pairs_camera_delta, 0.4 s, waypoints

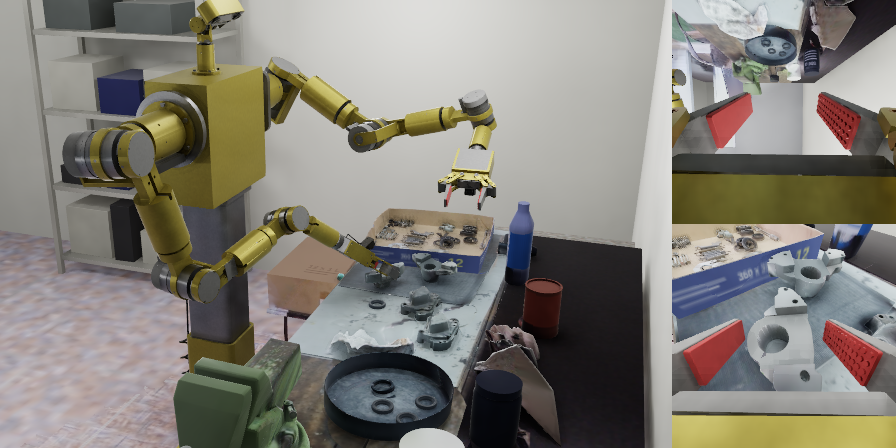R 136 125 2100, 66 40 64, 58 27 -77, 81. L 295 -48 1819, -29 62 -73, 95 10 -29, 70. Camera 879, 0 -94 -34

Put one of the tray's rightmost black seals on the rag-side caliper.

R: position x=+0 y=-24 z=-9 rotation rx=+0.1 ry=-0.2 rz=+0.1 grip=+2 | L: position x=+0 y=+0 z=+0 rotation rx=+0.0 ry=+0.1 rz=+0.1 grip=+2
